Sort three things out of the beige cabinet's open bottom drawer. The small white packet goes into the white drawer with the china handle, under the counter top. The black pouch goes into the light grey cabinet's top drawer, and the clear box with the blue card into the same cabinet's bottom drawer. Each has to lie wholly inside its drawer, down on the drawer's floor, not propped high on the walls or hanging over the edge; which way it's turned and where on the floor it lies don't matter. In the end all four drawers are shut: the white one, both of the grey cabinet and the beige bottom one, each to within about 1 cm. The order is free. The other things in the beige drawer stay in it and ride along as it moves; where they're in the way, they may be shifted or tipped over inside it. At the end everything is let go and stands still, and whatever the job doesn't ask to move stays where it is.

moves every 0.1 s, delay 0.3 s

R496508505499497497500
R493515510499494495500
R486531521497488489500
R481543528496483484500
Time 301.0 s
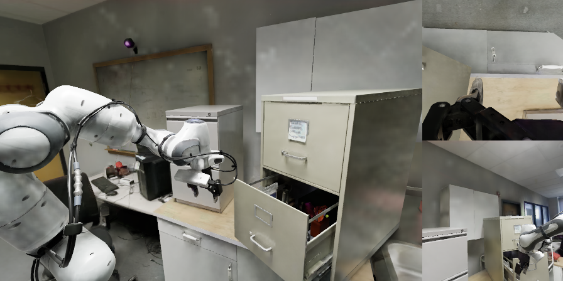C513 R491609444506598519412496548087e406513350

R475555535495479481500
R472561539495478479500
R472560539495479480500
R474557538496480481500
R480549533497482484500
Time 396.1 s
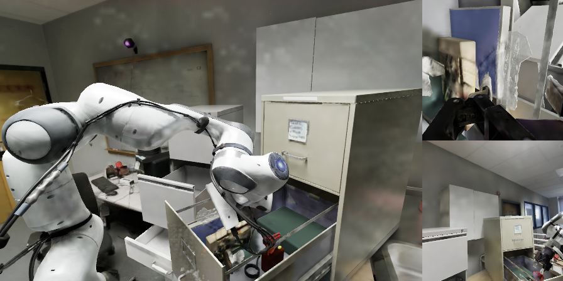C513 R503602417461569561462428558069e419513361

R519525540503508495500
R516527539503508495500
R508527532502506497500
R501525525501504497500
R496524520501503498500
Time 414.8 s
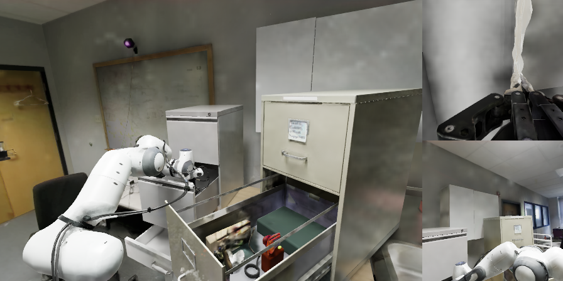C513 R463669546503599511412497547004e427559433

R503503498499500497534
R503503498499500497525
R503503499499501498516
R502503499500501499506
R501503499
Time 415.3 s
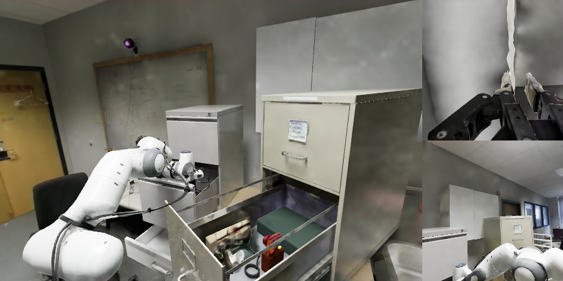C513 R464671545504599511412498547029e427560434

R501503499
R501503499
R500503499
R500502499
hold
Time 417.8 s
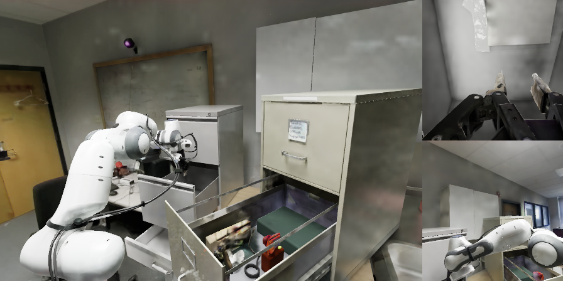C513 R451619546509598519412499547035e419536418

R447475452511501499495
R443486445512502499489
R441492439513502499494
R438493435513502499488
R436493432514502499494
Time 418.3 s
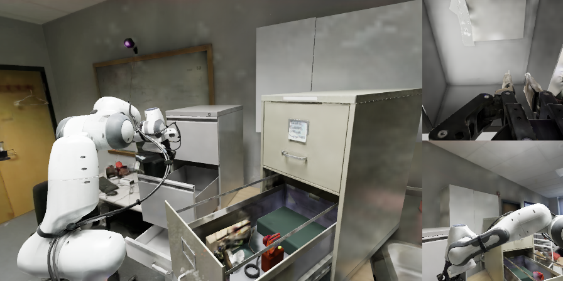C513 R433601539513594530413497549021e412523401

R441493435514502499488
R447494439513502500493
R460503449511502500492
R470511460509502500500
R484529474506501499500
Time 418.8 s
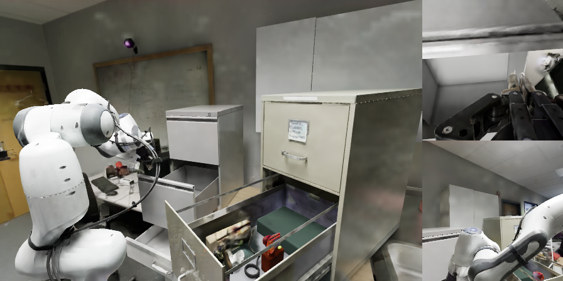C513 R409600521516587546414490550005e408514378

R494543485504501499500
R502554496
R505559503
R508553514
R510544523
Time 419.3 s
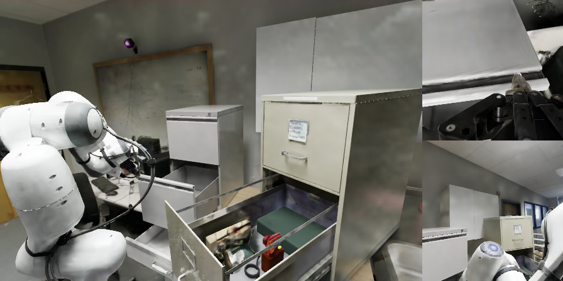C513 R398608508517582554414485550000e407513369

R511528528
R511515533
R508504529
R505499523
R503497517
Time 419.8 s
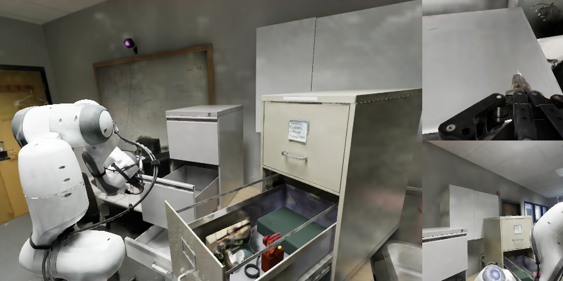C513 R401627509517583553415486550000e408515380

R502496514
R502495512
R502495512
R503497510
R502499507
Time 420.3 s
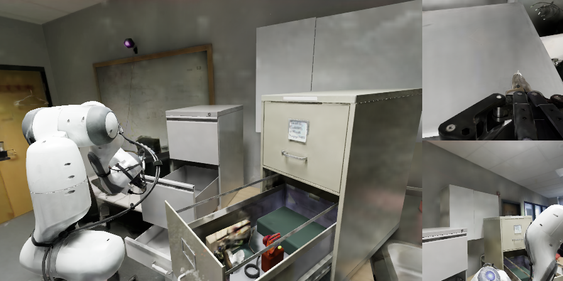C513 R402628513517583554415485550000e409516385

R502501504
R501501501
hold
R500499498
R501499498
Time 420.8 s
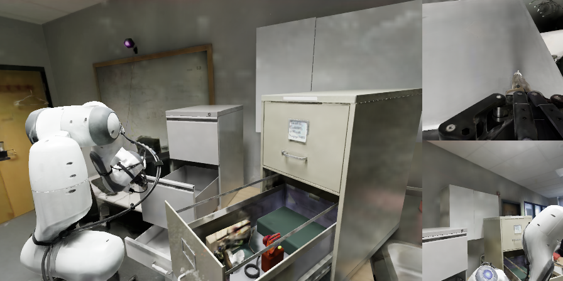C513 R403627516517582555415485550000e409516386

R501499498
R501499498
R501499498
R501498498
R500498498
R500498499
R502498503
R505498508
R507498512
R509499517
R515499529
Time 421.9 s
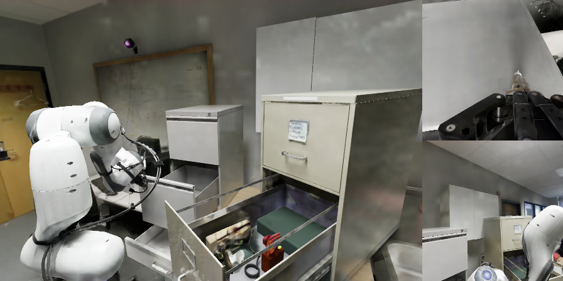C513 R403628516518582554415485550000e409517387

R521499540
R529499555
R535499566
R539499573
R540500577
R540500578
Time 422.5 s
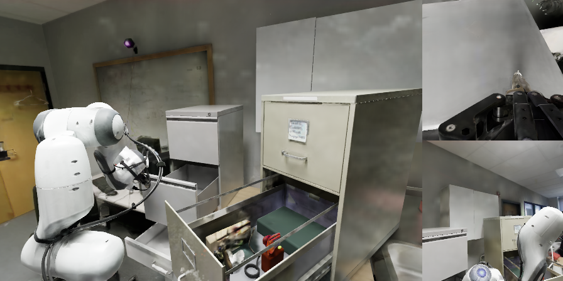C513 R405628521518582554415485551000e410518390

R540501578
R539501577
R539501577
R539502576
R538502576
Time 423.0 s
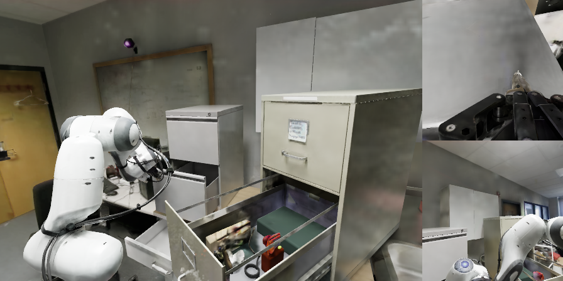C513 R418627544519582553416486552000e416526406

R535502569
R531503563
R527503554
R523503547
R520504541
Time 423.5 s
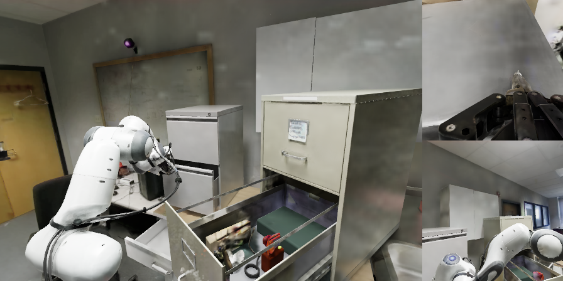C513 R429627564519583553416486552000e422538419

R518504538
R516504533501497501500
R514504530501497501500
R512504527501497501500
R511504525501497500500
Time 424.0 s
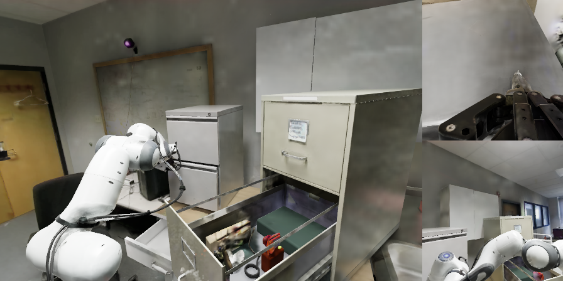C513 R435627575519583553416486552000e424548427

R511504523501497500500
R510504523501497500500
R508504519501497500500
R506504516501497500500
R505504514502497500500
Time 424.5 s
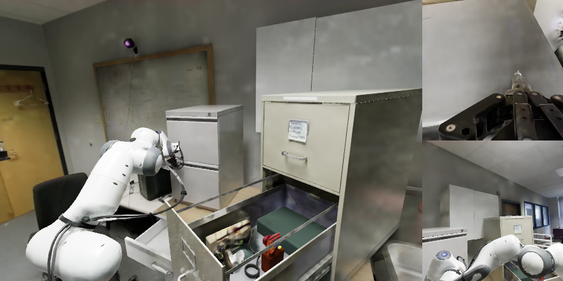C513 R438627581519583553416486553000e425554431

R505504514502497500500
R505504514503497500500
R505504514503497500500
R505504514503496500500
R505504514503496500500
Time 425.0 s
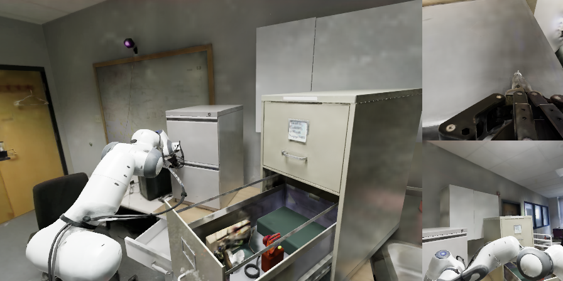C513 R438627582519583552416486553000e426556432

R505504514503497500500
R505504514503497500500
R505504514503497500500
R505504514503497500500
R505504514503497500500
R506500504503497500500
R507497495503497500500
R508491479503497500500
R510486463502497500500
R514481442499498500500
R514479425497498501500
R515479414494499502514
R518480407492499503500
R523482405490499504505
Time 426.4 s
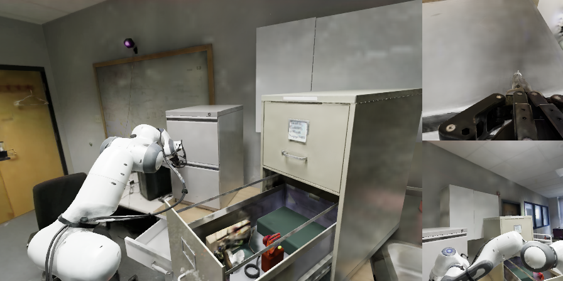C513 R443622576519582554416485552000e427548426

R527484406489500504500
R531486407487500504500
R532486410487500504505
R532485413487500505509
R532484415488500505508
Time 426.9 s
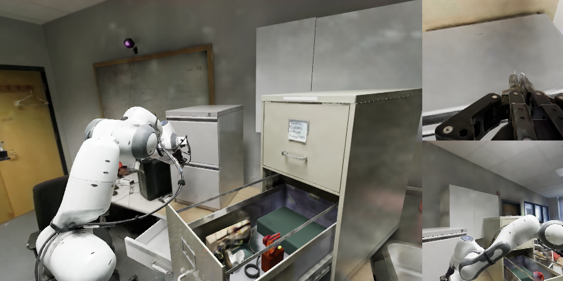C513 R453612550516587547418486556008e429529406

R532483418488500505507
R531482420488500505500
R531481422489500506508
R531481424490500506505
R533481425490500506508
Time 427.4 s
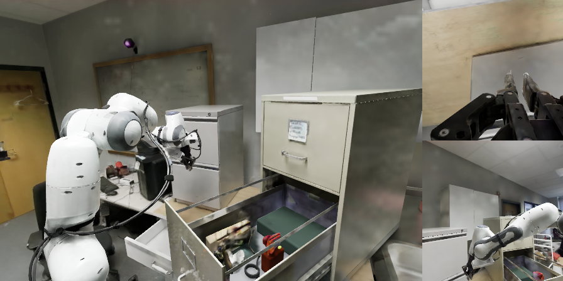C513 R467604521513594531421491561019e424519390

R533481426490500506500
R532481428491500507507
R532481430492500507500
R532482432494500508507
R532483434496500508505
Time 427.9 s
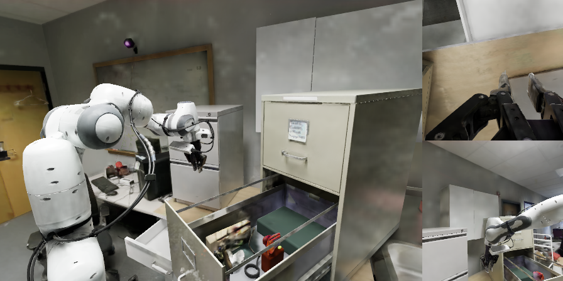C513 R482596492509599514424497566030e418515379

R533486435498499508508
R533488436500499508505
R533492436503499508508
R533495436505499508505
R532500435508498507508
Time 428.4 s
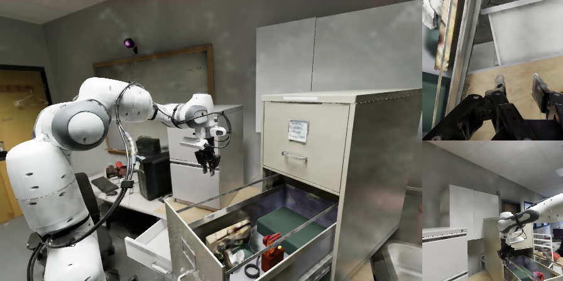C513 R496589464503600502428501569041e415514373

R531504434510498507505
R529509436511498507508
R527513438512498506505
R522524450511498505506
R518534460510498504500
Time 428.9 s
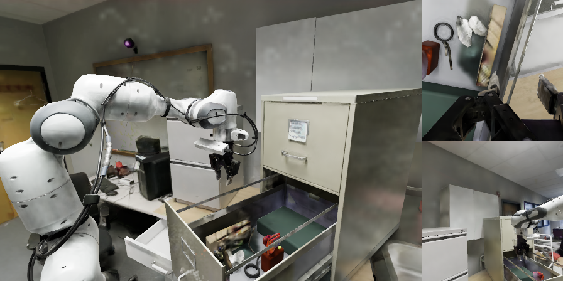C513 R511587437496600505430494571052e414513368

R512550476509498502500
R509564487508498501500
R506577497507498500500
R504584502506498500500
R503585503505498499500
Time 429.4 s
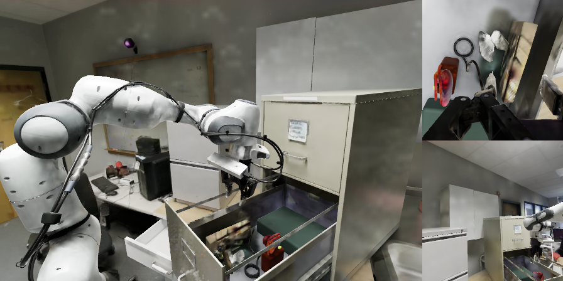C513 R518597417490599512431484571059e416513365

R503583503505498499500
R503573504505498499500
R503564504505499499500
R504549505505499498500
R504538505504499498500
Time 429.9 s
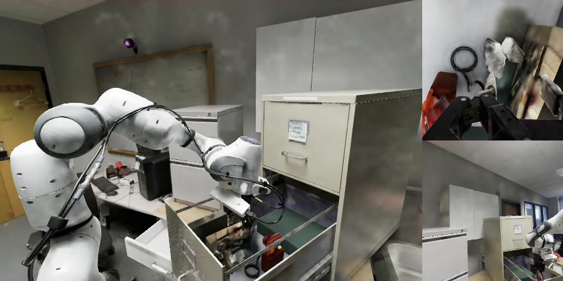C513 R518626415488598513431483570059e423514367

R504524505504499498500
R504513505504499498500
R504507505504499498500
R504504504504499498500
R504504504504499498500
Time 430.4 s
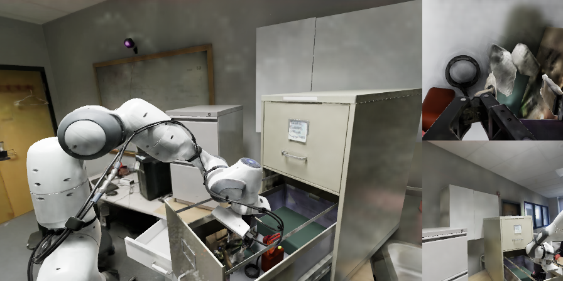C513 R518641415488598513431482570059e430516370

R504504504504499498500
R503504503503499498500
R502504501
R501503500
hold
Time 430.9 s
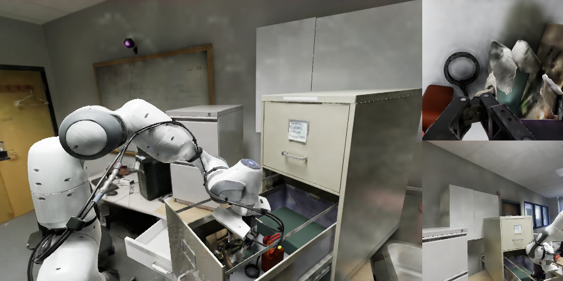C513 R519642416489598515431481569059e430516370

hold
hold
hold
hold
R500509501501500500500
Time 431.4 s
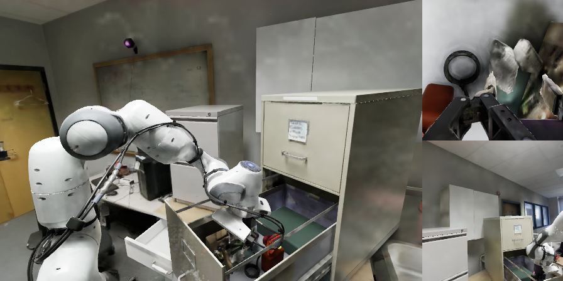C513 R519643416490598517430481569059e431516370

R500518501
R499528501502499500500
R499535500
R500534501502499501500
R501530501
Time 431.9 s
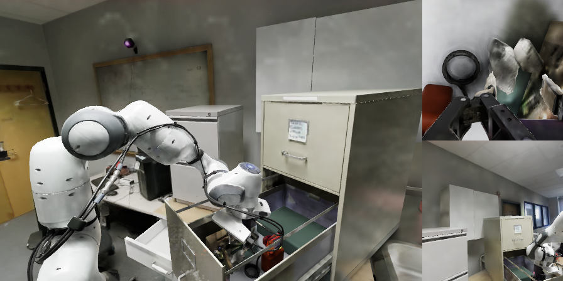C513 R519645417490598518430481569059e432517371

R502524502
R502520502
R502517503
R502515503
R501511504
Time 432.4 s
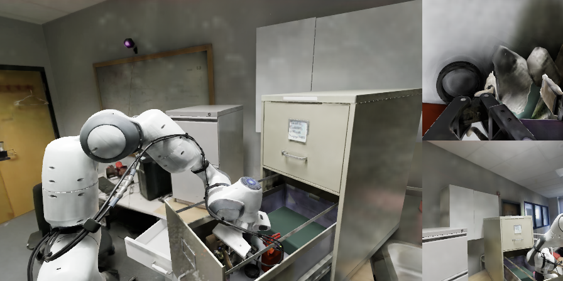C513 R519657416489598519430479568059e438519373

R501509504
R501509503
R501509503
R501509503
R501509503
R501508503
R501508503
R501508503
R501508503
R501508502
R501508502
R501508502
R501508502
R501508502
R501508502
R501508502500500500460
R501508502500500500460
R501508502500500500460
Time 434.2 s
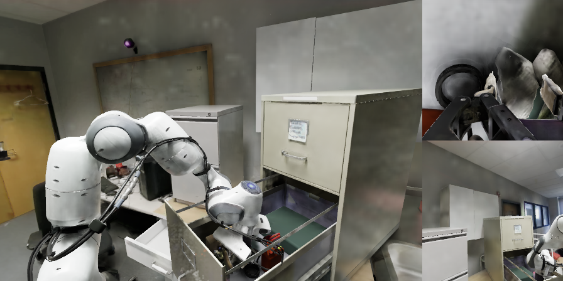C513 R519659416490598520430479568059e440520374

R500506501500500501460
R500503501500500501463
R500502501500500501463
R500501501500500501463
hold
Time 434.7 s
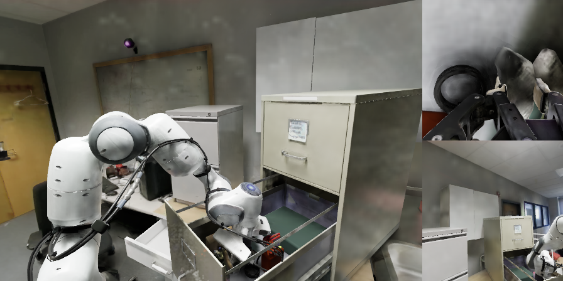C513 R519661417490598519430479568037e441521375

hold
hold
hold
hold
hold
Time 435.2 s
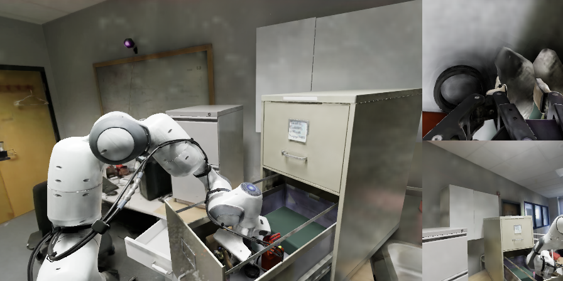C513 R519661417490598520430479568037e441521374

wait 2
R500491501
R499481500
R499460500
R498438498
R498416496499500499490
R496402492498501498490
R494396490496502498490
R492396488495503498490
R492399487495503497490
R493402487494503497490
